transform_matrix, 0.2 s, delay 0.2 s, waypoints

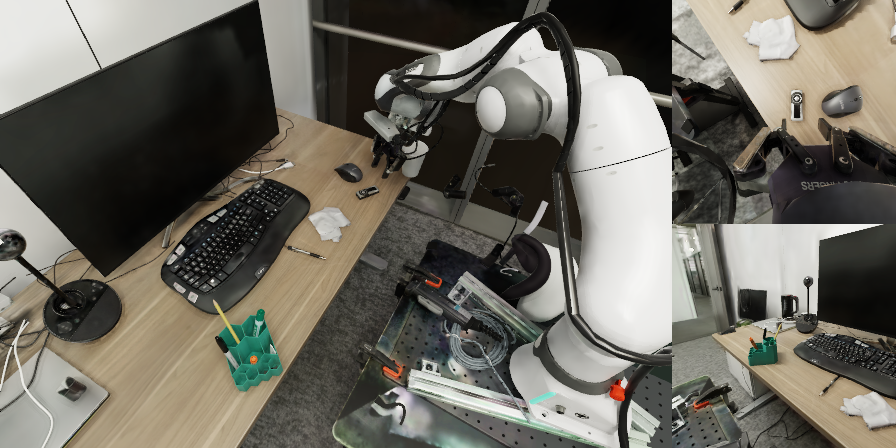R 594 -371 87, 17 31 -93, 88 -48 0, 59. Camera 235 444 837, 36 -55 -76, -84 -54 0
matrix: 0.453 0.875 0.169 0.594 0.817 -0.484 0.313 -0.371 0.356 -0.004 -0.935 0.087; gripper: 0.059

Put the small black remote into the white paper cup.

matrix: 0.456 0.874 0.168 0.594 0.819 -0.486 0.306 -0.366 0.349 -0.002 -0.937 0.042
